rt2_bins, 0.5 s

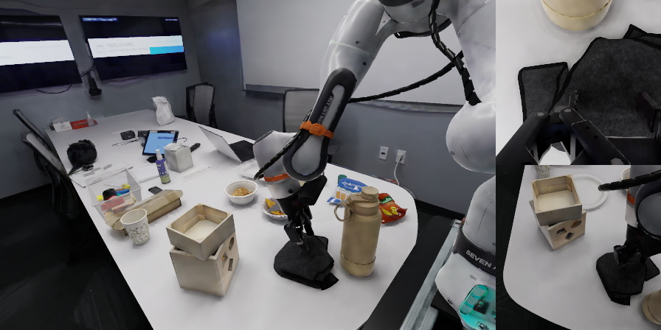R 370 41 73, -36 -11 -93, -32 95 1, 61. Camera 32 516 603, 71 -57 -42, -66 -75 -10

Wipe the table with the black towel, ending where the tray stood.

0 128 128 117 128 128 128 77
